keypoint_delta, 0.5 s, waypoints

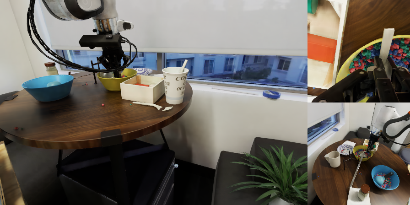R -152 180 653, 5 98 17, -97 1 22, 9. Camera 246, -1 42 91, 100 2 0

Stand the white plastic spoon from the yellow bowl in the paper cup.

R515439500466504485487500488
